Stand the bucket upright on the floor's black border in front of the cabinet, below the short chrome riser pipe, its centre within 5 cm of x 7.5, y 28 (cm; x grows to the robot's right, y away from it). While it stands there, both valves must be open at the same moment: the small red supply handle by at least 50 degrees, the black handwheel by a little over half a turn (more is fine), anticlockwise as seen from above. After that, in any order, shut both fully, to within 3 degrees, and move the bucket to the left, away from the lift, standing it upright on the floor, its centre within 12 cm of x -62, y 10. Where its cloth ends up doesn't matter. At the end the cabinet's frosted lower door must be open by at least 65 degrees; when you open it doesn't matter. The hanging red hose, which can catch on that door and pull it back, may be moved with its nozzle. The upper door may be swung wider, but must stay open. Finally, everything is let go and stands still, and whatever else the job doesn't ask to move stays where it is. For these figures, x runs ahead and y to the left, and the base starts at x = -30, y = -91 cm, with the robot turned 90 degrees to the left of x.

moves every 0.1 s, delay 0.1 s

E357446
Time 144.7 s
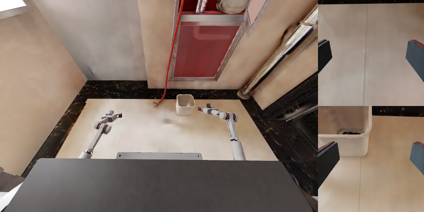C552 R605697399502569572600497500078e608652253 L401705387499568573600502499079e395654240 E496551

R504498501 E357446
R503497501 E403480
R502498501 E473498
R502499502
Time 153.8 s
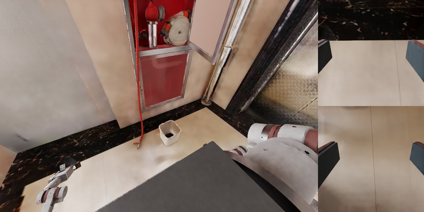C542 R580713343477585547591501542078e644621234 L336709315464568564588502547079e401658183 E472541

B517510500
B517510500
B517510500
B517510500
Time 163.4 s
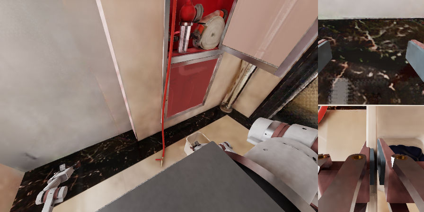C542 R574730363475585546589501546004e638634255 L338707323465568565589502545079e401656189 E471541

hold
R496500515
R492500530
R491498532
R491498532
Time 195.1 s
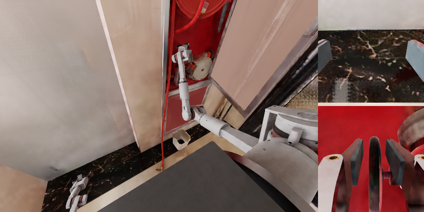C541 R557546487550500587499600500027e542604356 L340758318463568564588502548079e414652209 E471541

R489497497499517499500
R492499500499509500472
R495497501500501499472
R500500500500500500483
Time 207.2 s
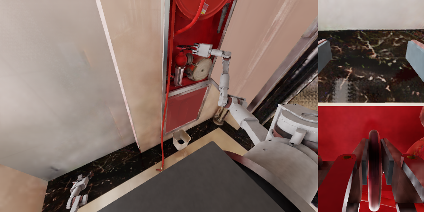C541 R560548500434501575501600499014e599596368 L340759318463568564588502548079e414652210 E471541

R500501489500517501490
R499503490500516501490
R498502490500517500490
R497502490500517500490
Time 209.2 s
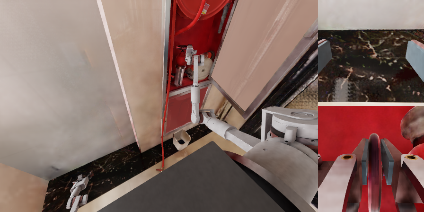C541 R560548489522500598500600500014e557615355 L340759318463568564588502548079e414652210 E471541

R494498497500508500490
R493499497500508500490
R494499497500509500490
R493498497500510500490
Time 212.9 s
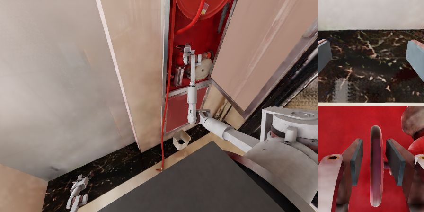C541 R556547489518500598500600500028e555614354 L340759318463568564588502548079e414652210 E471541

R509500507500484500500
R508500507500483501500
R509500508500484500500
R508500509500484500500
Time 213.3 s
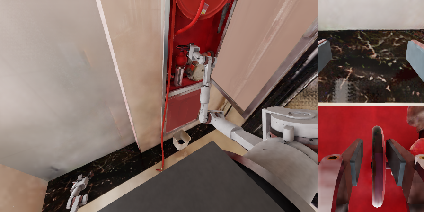C541 R558547492491500600500600500028e574616357 L340759318463568564588502548079e414652210 E471541

R506499509500483500500
R506499509500484500500
R505500510500484500500
R505500510500484500500
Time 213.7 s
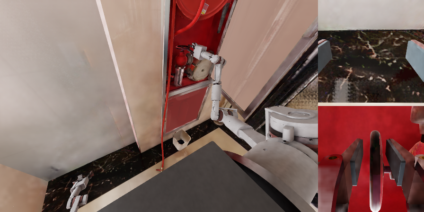C541 R560547496466500594500600500028e591612360 L340759318463568564588502548079e414652210 E471541

R504499509499484501500
R502500510499484501500
R501498510500483501500
R501499510500484501500
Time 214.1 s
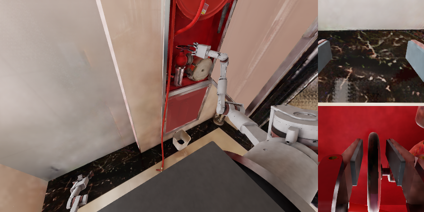C541 R560548500443500582500600500028e598603365 L340759318463568564588502548079e414652210 E471541

R500499511499484501500
R500497507499491501472
R503494502500499501472
R501499500500500500483
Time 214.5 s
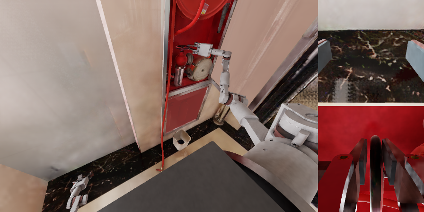C541 R560548503430500571500600500015e599590371 L340759318463568564588502548079e414652210 E471541

R500499500500500500487
R500499500500500500487
R500500500500500500487
R501499496500508500490
R503499492500516500490
R500504490500517500490
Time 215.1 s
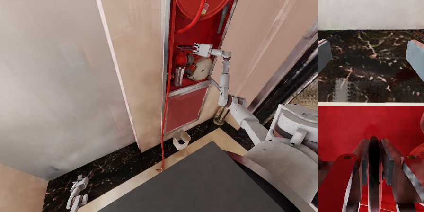C541 R561548502436501577500600500014e599596368 L340759318463568564588502548079e414652210 E471541

R499504490500517500490
R498504489500517500490
R497503489500517499490e496521488
R497500490500516499490e490515492
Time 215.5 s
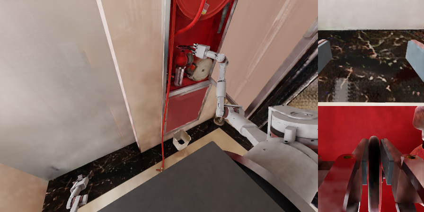C541 R562548498460500592500600500014e596609362 L340759318463568564588502548079e414652210 E471541

R497501491500515499490
R495500492500513500490
R494499493500511500490
R495498493500510500490
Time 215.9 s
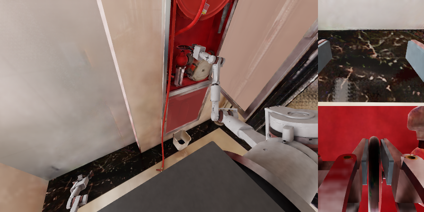C541 R563548494484500599500600500014e587615359 L340759318463568564588502548079e414652210 E471541

R495498494500509500490
R495498495501509500490
R495499495501509500490
R494499495500508500490
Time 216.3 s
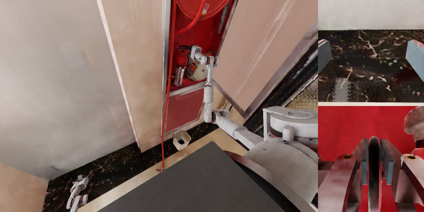C541 R562548493497500600500600500014e578616358 L340759318463568564588502548079e414652210 E471541

R494499495500508500490
R494499495500508500490
R494499495500508500490
R494498496500508500490
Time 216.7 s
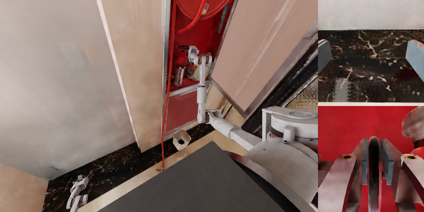C541 R561548490513500599500600500014e566616357 L340759318463568564588502548079e414652210 E471541

R493498496500508500490
R493499496500508500490
R493499496500508500490
R493498497500508499490
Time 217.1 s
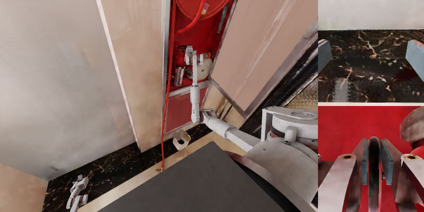C541 R560548489524500597500600500014e558614356 L340759318463568564588502548079e414652210 E471541

R493498497500508499490
R492499497500509500490
R492499497500510500490
R492499497500511500490
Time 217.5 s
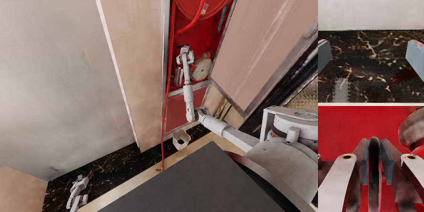C541 R558548488538500592500600500014e550610355 L340759318463568564588502548079e414652210 E471541

R492498497500511499490
R492498498500508499490
R493498499500507500490
R494498499500508500490
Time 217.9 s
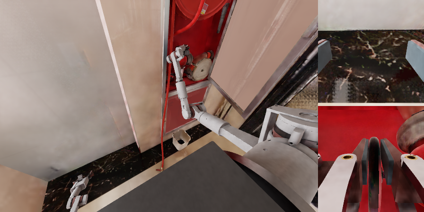C541 R556548486552500585500600500014e543604357 L340759318463568564588502548079e414652210 E471541

R493498499500508500490
R493498499500507500490
R495498500500505499490
R497498500
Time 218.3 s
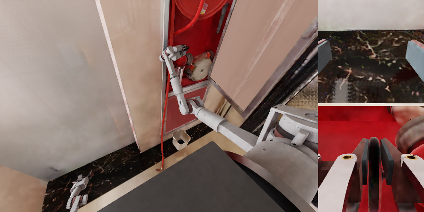C541 R555548485563500578500600500014e538598358 L340759318463568564588502548079e414652210 E471541

R498499500e495499497
Re495499497
R498500501
R498498501
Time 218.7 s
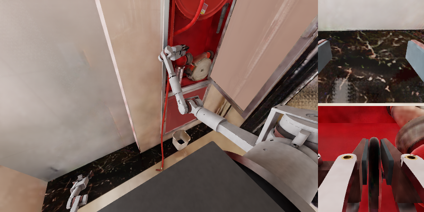C541 R554548485563500578500600500014e537597358 L340759318463568564588502548079e414652210 E471541

R498499500
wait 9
R499498500
hold
hold
R499499501500499500516
R499499501500499500516
R498499500500500500513
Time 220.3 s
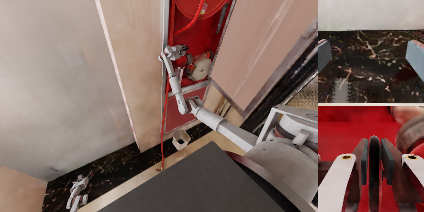C541 R553547486562500579500600500025e537597358 L340759318463568564588502548079e414652210 E471541

hold
hold
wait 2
R502499502500492500500
R504498504500484500500
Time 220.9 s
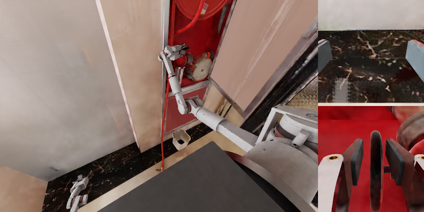C541 R552547486559500581501600500027e537598357 L340759318463568564588502548079e414652210 E471541

R509500502500483501500
R511503503500484501500
R511502504500484501500
R510503504500483500500
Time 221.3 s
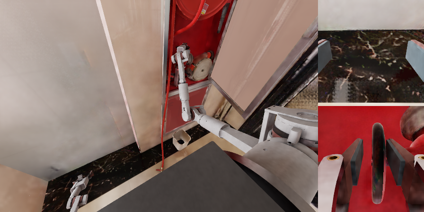C541 R554547488533500594500600499027e547610354 L340759318463568564588502548079e414652210 E471541

R510501505500483501500
R510501506500484501500
R509501507500484500500
R509501507500484500500
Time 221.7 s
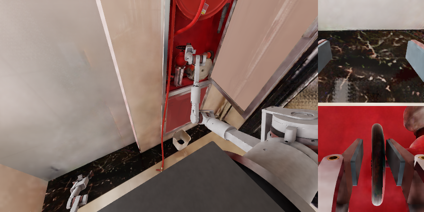C541 R556547490510500600500600500027e560615355 L340759318463568564588502548079e414652210 E471541

R509500508500484500500
R508500508500484500500
R507500508500484500500
R507500509499484500500
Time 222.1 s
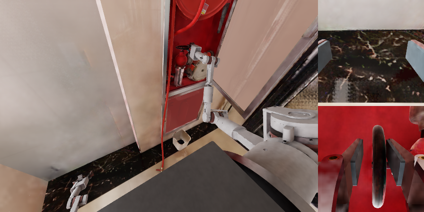C541 R558547493484500599500600500027e579615358 L340759318463568564588502548079e414652210 E471541

R506500510499484501500
R506501510500484500500
R504501510500483500500
R503500510499484501500
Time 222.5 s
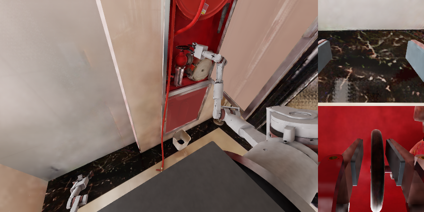C541 R560547497459500591500600500027e593610361 L340759318463568564588502548079e414652210 E471541

R503500511499484501500
R501499510500483501500
R501500511499484501500
R500499511499484501500
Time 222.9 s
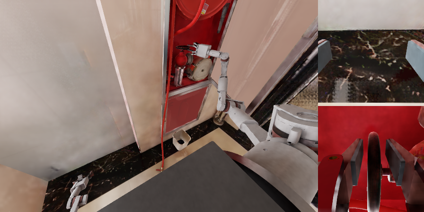C541 R560548501437501578501600500027e598599367 L340759318463568564588502548079e414652210 E471541

R500496506500491501472
R502495502500499501472
R501500500500500499483
R500500500499500500487
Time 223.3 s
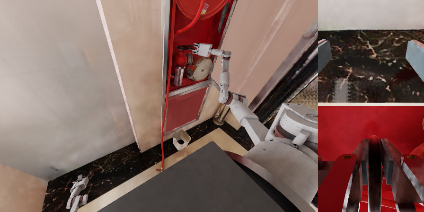C541 R560548503429500571500600500014e599589371 L340759318463568564588502548079e414652210 E471541

R500499500499500500487
R500499500500500501487
R501499498500504501490
R501500496499508500490
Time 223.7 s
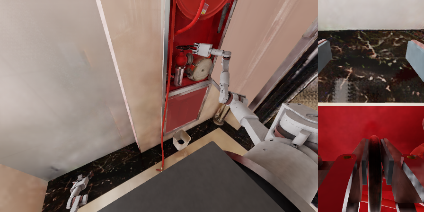C541 R560548503430500572500600500014e599590371 L340759318463568564588502548079e414652210 E471541

R500502495499508500490
R500502495500508500490
R500502495500509500490
R499502495500509500490
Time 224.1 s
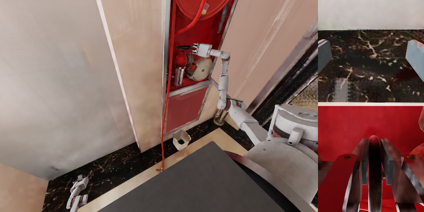C541 R561548501440501580500600499014e598599367 L340759318463568564588502548079e414652210 E471541

R500501495500509500490
R500501494500509500490
R499501492500513500490e501517489
R498500490500517500490e496519489
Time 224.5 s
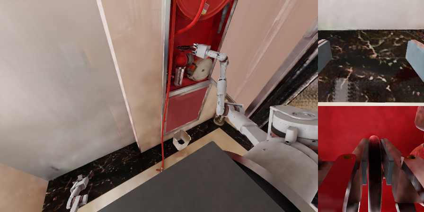C541 R562548499457501590500600499014e596608363 L340759318463568564588502548079e414652210 E471541

R497501490500516499490
R496501491500514500490
R495499492500513500490
R495499492500512500490
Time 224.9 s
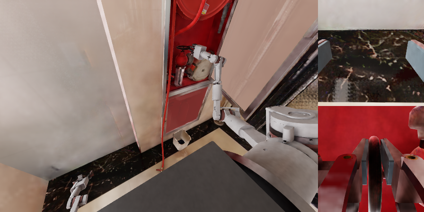C541 R562548496477501597500600499014e591613360 L340759318463568564588502548079e414652210 E471541

R495498493501510500490
R494498494501509500490
R494499494500509500490
R494499494500508500490
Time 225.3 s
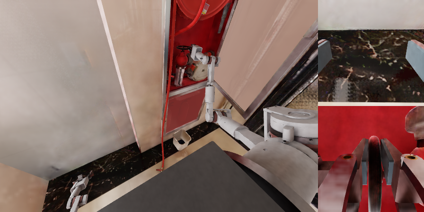C541 R562548493494500600500600500014e581616358 L340759318463568564588502548079e414652210 E471541

R495498497500504500490
R495499497500504500490
R495499496500507500490
R495498497500504500490
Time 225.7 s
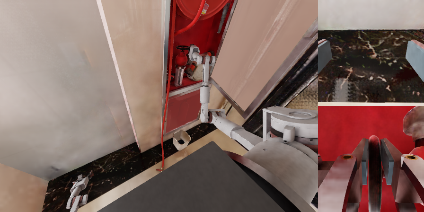C541 R561548492504501600500600499014e573616358 L340759318463568564588502548079e414652210 E471541

R495498497500504500490
R495499496500507499490
R495499497501505500490
R496498498
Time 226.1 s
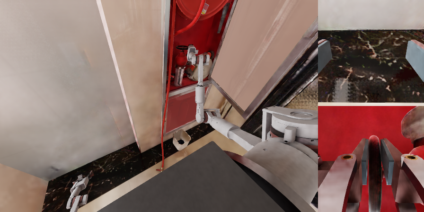C541 R560548491513501599500600499014e566615357 L340759318463568564588502548079e414652210 E471541

R497499499
R498499500
R498499500
R498499499
R499499499
hold
R498498500
R499498500
R499499499
hold
